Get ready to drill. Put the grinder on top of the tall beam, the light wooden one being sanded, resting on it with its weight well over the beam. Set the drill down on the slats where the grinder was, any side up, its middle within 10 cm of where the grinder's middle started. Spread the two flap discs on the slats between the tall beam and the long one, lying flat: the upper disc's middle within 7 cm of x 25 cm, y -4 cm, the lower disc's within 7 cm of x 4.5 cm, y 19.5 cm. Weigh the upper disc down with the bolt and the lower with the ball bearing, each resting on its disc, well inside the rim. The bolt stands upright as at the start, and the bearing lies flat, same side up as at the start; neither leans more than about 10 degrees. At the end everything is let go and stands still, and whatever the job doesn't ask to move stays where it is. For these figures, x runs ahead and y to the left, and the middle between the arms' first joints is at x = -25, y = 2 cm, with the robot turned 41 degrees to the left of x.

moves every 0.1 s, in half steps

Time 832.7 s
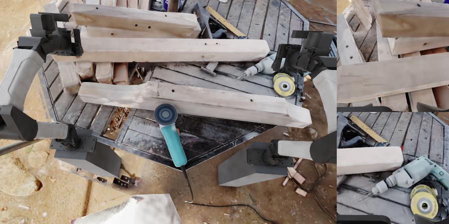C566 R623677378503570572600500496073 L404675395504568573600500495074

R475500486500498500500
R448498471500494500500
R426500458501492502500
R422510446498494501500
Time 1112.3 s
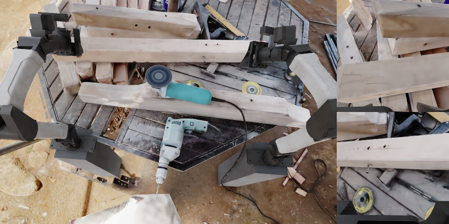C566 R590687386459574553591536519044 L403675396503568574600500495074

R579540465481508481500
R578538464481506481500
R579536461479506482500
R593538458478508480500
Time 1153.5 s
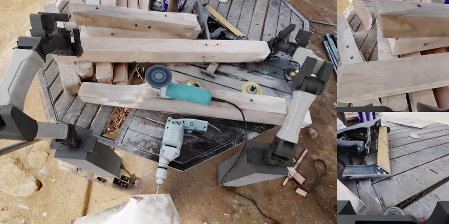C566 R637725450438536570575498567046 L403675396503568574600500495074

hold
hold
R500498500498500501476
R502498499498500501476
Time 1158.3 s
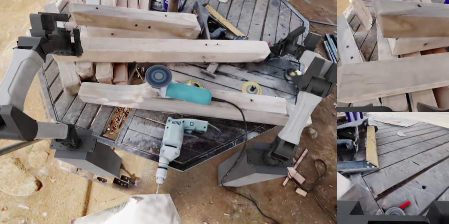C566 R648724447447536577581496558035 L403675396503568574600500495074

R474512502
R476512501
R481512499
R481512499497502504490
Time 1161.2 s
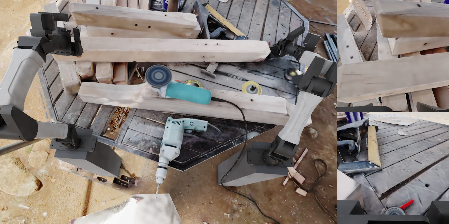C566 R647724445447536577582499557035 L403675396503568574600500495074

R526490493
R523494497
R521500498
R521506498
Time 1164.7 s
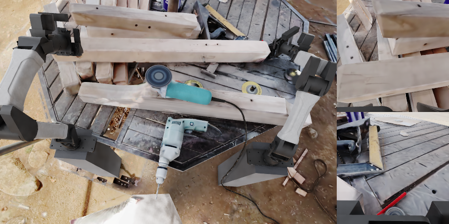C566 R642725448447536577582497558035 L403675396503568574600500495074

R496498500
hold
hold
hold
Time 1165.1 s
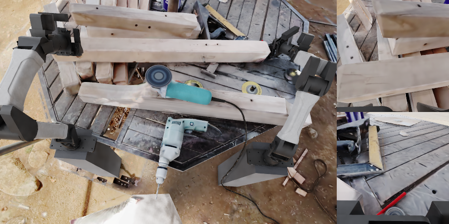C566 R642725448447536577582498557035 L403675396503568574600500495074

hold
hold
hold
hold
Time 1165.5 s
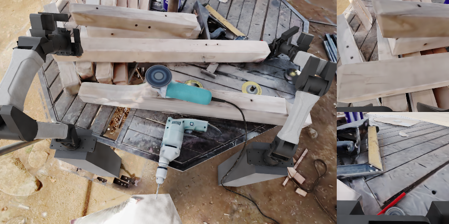C566 R642725449448535577582497557035 L403675396503568574600500495074

hold
R505476493504500498490
R513450491507500496490
R518444461505494497490
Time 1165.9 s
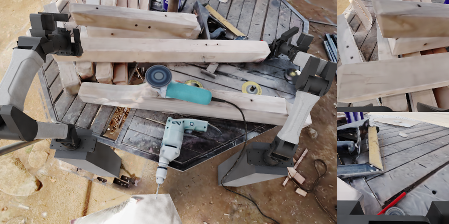C566 R641725448448535578582497557035 L403675396503568574600500495074

R521438437504490498490
R524430420505486497490
R529426413506484499490
R526422412510480497490
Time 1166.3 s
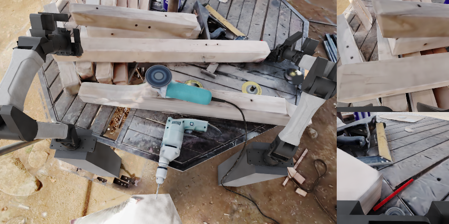C566 R643724435445538574580500560035 L403675396503568574600500495074

R519420411510478497490
R509426435512480498490
R492428434512474498490
R480434427511470499490
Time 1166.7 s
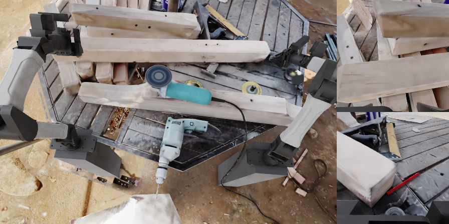C566 R645721426441539571576500564035 L403675396503568574600500495074

R471436411509466500490
R481436429510474502490
R467436436510472502490
R451440440512468501490
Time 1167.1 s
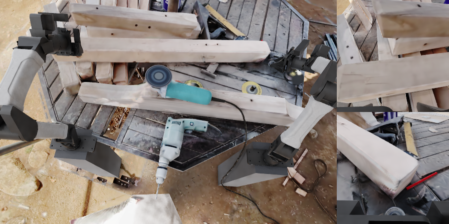C566 R641719415432540562568501574035 L403675396503568574600500495074

R432440434510462502490
R446442449511470503490
R432442457512468505490
R423440461513466504490
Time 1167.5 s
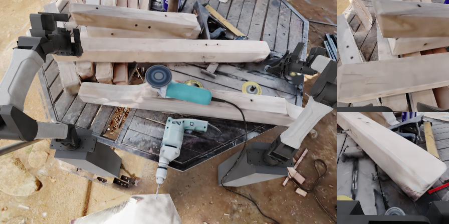C566 R632718406423540550555503583035 L403675396503568574600500495074

R412438461515462503490
R431436471515470503490
R432432474515472503490
R432432474518470504490
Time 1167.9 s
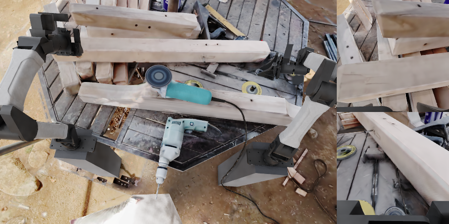C566 R619718400416540536541504591035 L403675396503568574600500495074

R423430470518468504490
R441430481518474504490
R437430483518474504490
R434428482519474506490
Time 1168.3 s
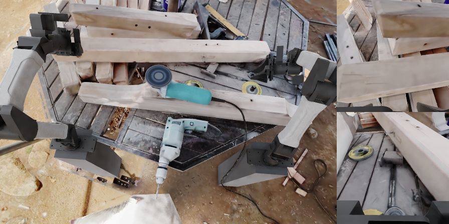C566 R609718395411540524528505596035 L403675396503568574600500495074

R424428481519470506490
R441428490519476506490
R436430490519476506490
R435434491519478506490
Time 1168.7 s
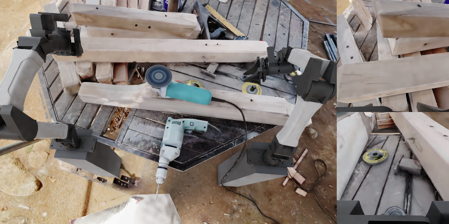C566 R597716390409539509512505599035 L403675396503568574600500495074

R424438488517476507490
R438438494517482507490
R435442493517484507490
R434444494515486508490
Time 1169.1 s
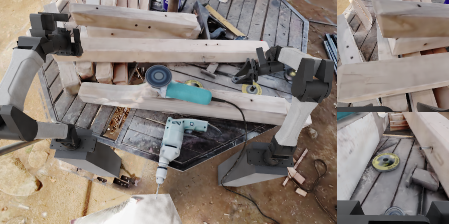C566 R586715386408539498500504600035 L403675396503568574600500495074

R423448491515484508490
R437452497514488509490
R433460501515490510490
R430462505515492510490
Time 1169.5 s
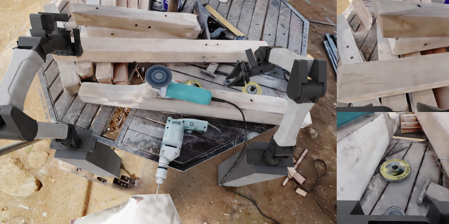C566 R575715382409539489490505599035 L403675396503568574600500495074

R420464506515492510490
R435456514516496510490
R431456516517496511490
R429456519517498511490
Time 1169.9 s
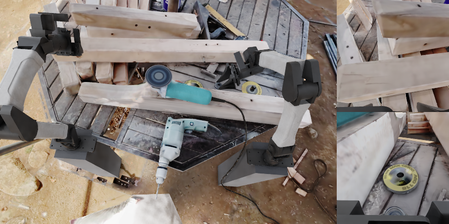C566 R564717379410540484485505599035 L403675396503568574600500495074

R417462519515496512490
R433458519515498512490
R431460518515498512490
R436462520515498510490
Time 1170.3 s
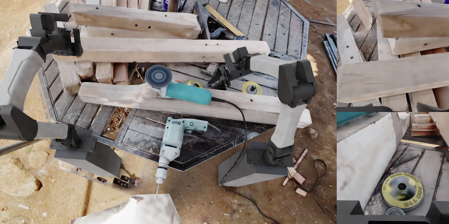C566 R553719377410539481481505598035 L403675396503568574600500495074

R436462520515498510490
R436462520515498510490
R452464521514500509490
R464470521512500510490
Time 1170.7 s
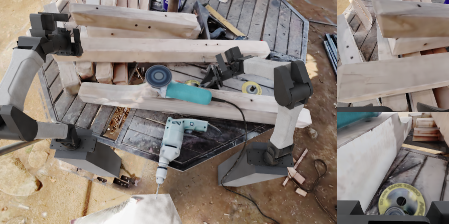C566 R544718377410538479479503598035 L403675396503568574600500495074

R471472522511500508490
R474476518510500506490
R475478517510500506490
R472480515510498506490
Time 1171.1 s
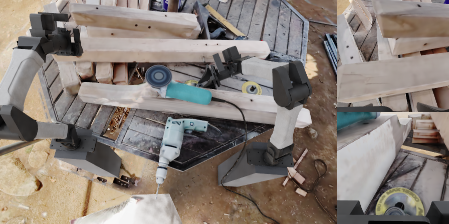C566 R541717377410538480479501598035 L403675396503568574600500495074

R474480516508500507490
R477482517507500505490
R479484516507500505490
R483486516507500505490
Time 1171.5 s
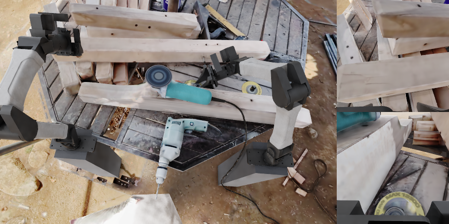C566 R539717377410538480478501598035 L403675396503568574600500495074

R489486517507500505490
R491486518505500506490
R493486517505500506490
R493486517505500506490
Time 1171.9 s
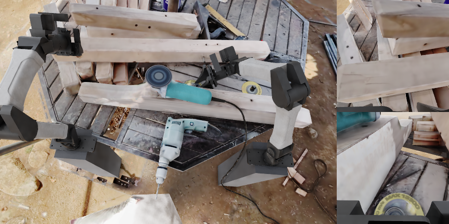C566 R538717377410538480478500598035 L403675396503568574600500495074

R493486517505500506490
R495486516505500504490
R496486513505500504490
R495486512505500504490
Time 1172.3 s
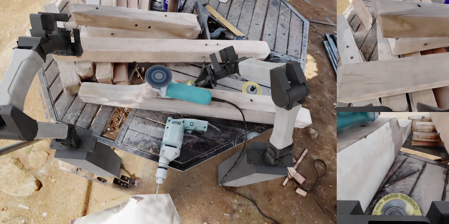C566 R538717378409537480478499598035 L403675396503568574600500495074

R495486507
R497490504
R498492501
R499494498
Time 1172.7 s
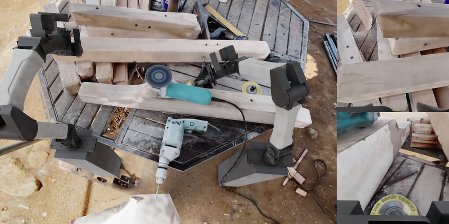C566 R537716379409537481478498598035 L403675396503568574600500495074

R499494498
R499494498
R500496500
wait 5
R493508499
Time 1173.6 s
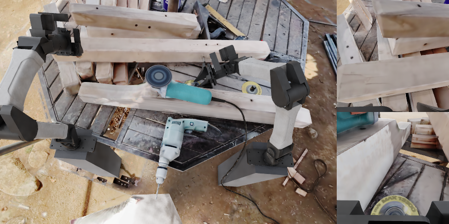C566 R537716379409536480478498598035 L403675396503568574600500495074

R488518499
R487524500
R489532497
R491542491
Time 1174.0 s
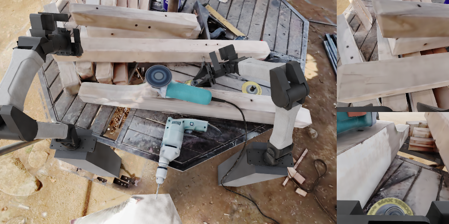C566 R535715381408535482479494597035 L403675396503568574600500495074

R494548489494500497490
R500548487493500495490
R503550485492500493490
R504550482492500493490
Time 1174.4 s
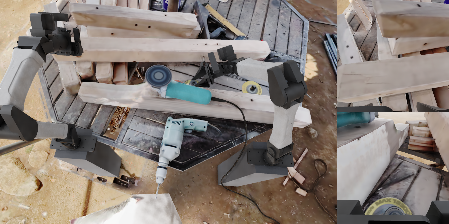C566 R534717381408534482478493597035 L403675396503568574600500495074

R504550482492500493490
R505546484492500493490
R506544481492500493490
R506540481492500493490
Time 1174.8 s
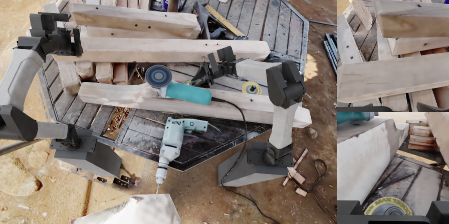C566 R534718381408534482478493597035 L403675396503568574600500495074

R506540481493500495490
R506540481492500493490
R505536484493500495490
R503524489495500496490
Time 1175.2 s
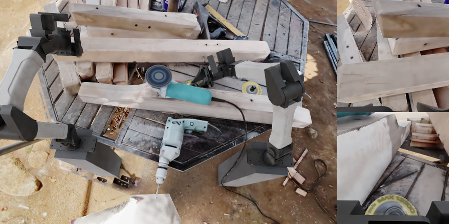C566 R534721380408535481478495597035 L403675396503568574600500495074

R505516493
R505516493497502495490
R505516493497502495490
R506516495496502493490
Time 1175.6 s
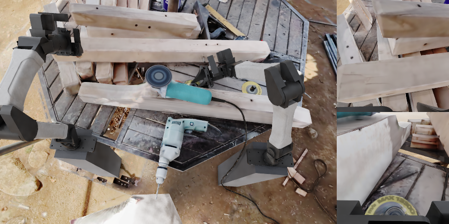C566 R534721380408534481477494597035 L403675396503568574600500495074

R506516495496502493490
R506516495495502494490
R506516495494502492490
R506514495495502494490
R505514493495502494490
R505514493495502494490
R505514493495502494490
R505514493495502494490
R505514493495502494490
R506514495495502494490
R505514493495502494490
R505514493495502494490
R506514495495502494490
R504508491495502494490
R503504489495502494490
R503504489495502494490
R504504491495502494490
R504504491495502494490
R503504489495502494490
R503504489495502494490
R504504491495502494490
R504504491495502494490
R504504491495502494490
R503504489495502494490
R503504489495502494490
R504504491495502494490
R504504491495502494490
R504504491495502494490
R504504491495502494524
R504504491495502494524
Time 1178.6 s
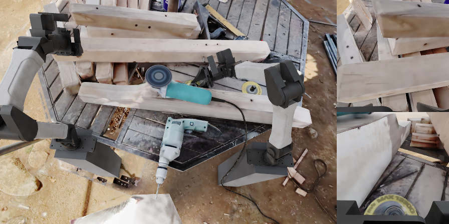C566 R534721380408535481478494597048 L403675396503568574600500495074

R504502491495502496519
R503502489495500496500
R503502489495500496500
R503500489
R503500489495500496500
R503500489495500496500
R502476495502500499500
R499452498506500503500
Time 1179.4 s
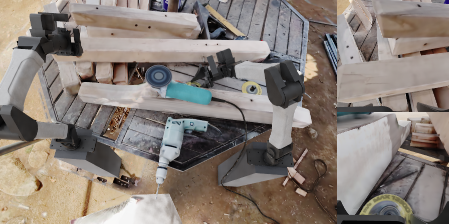C566 R534721380408535481478495597058 L403675396503568574600500495074

R502422504512502505500
R506394511517504507500
R535370524514512506500
R558346542514520506500
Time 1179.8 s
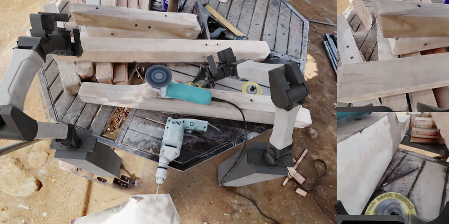C566 R537718378410541484481498598058 L403675396503568574600500495074

R547358543515516510500
R565358554513522507500
R574356559509524504500
R555368548511518508500
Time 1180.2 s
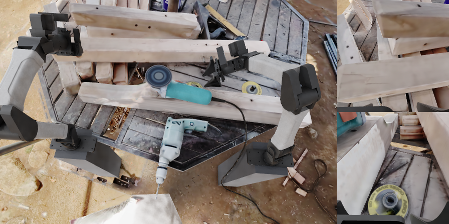C566 R548709382412547493493502600058 L403675396503568574600500495074

R564354550514522506500
R572348548513524504500
R555362541514518506500
R554364542515518508500
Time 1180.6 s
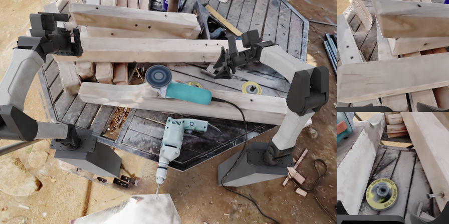C566 R558700387414552502505505600058 L403675396503568574600500495074

R550372535515516508500
R533386528516512510500
R520394526520508512500
R507404521523504513500
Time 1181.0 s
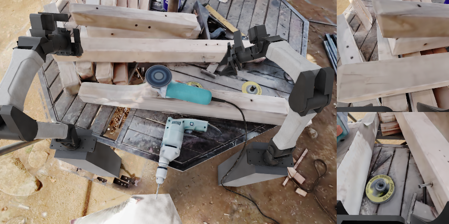C566 R564697388417555504511509599058 L403675396503568574600500495074

R500406522524500515500
R498402526527500517500
R497402529527500517500
R497412524527500517500
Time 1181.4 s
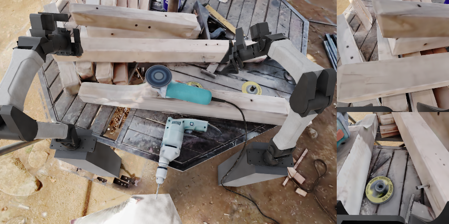C566 R564694389416555506512507599058 L403675396503568574600500495074

R495432516521498514500
R492462511513498511500
R492488511505498506500
R495506507
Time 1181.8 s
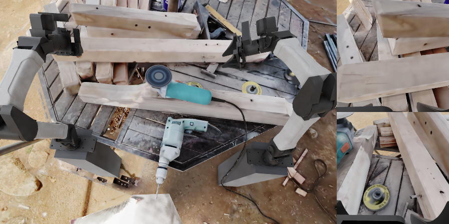C566 R564684391413548510512499599058 L403675396503568574600500495074

R498510505
R500510504
R501512502
R501512502
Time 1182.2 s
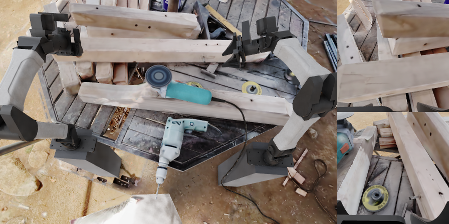C566 R563683391413548511511498599058 L403675396503568574600500495074

R501512502
R500512500
R500512500
R500512500
R500510500
R500508500
R502506499
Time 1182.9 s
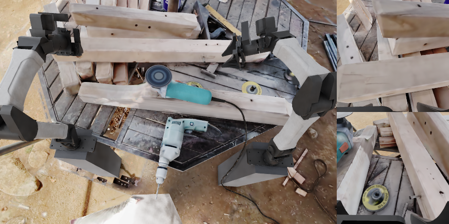C566 R563684391413548510511499599058 L403675396503568574600500495074

hold
hold
hold
hold
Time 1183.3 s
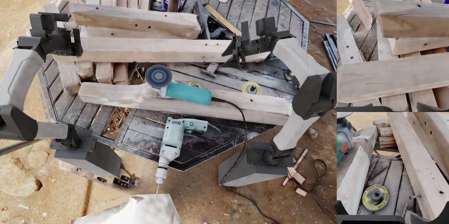C566 R563684391413548510511499599058 L403675396503568574600500495074

hold
hold
hold
hold
